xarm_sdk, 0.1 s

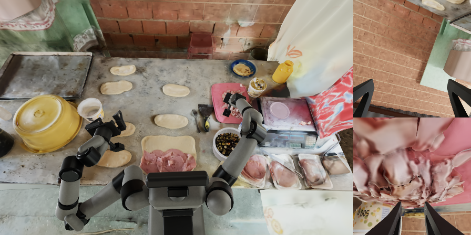R 604 -405 54, 49 -30 -82, 52 86 0, 27. L 275 255 445, 94 -1 -34, -11 94 -33, 89. Camera -133 16 1102, 51 -3 -86, -5 -100 1
right.set_servo_cartesian([603.5, -404.9, 53.5, -179.7, 35.4, 149.1])
right.set_gripper_position(254)
left.set_servo_cartesian([275.0, 254.8, 444.6, -136.3, 61.8, -133.3])
left.set_gripper_position(838)

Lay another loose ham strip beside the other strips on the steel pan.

right.set_servo_cartesian([606.3, -405.0, 45.7, -180.4, 35.0, 148.4])
right.set_gripper_position(251)
